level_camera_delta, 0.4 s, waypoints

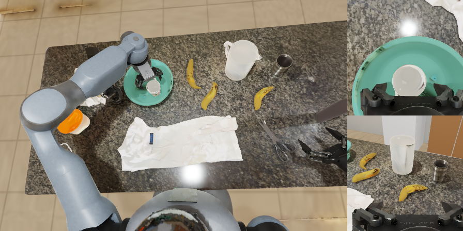R 410 778 143, -31 57 76, 92 -1 38, 103. L -193 921 420, 1 100 0, -88 1 -47, 86. Camera 1020, -9 96 27, 100 10 0

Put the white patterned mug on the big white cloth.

L501532500500500500501
